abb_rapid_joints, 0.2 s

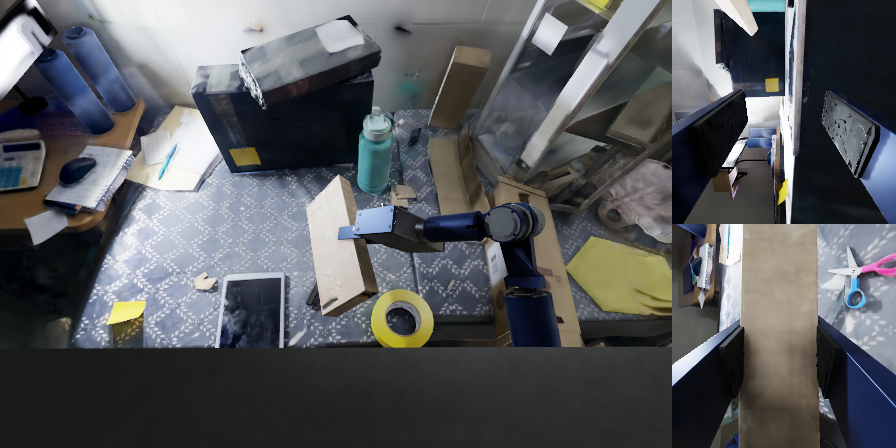R joints -89 95 79 -115 32 86 18, 458 -31 199, 33 66 -68, 12 -74 -66, 35. L joints -54 -92 146 -29 140 104 -63, 179 211 19, 100 -7 -1, -1 0 -100, 57. Torso joints 571. Base. Head 0 57. Camera 120 2 776, 54 0 -84, 0 -100 0
T_ROB_R: MoveAbsJ [-88.6,94.5,79.2,-115.2,32.2,85.8,17.7], vmax, fine, tool0;
T_ROB_R: g_MoveTo 35.4;
T_ROB_L: MoveAbsJ [-54.0,-92.0,146.0,-28.6,139.9,104.5,-62.7], vmax, fine, tool0;
T_ROB_L: g_MoveTo 56.6;
Set_torso [570.8];
Set_base [0.0,0.0,0.0];
Set_head [0.0,57.0];

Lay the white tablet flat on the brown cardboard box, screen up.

T_ROB_R: g_MoveTo 0.0;
T_ROB_L: MoveAbsJ [-55.8,-92.2,145.7,-28.1,139.6,103.4,-63.0], vmax, fine, tool0;
T_ROB_L: g_MoveTo 55.9;
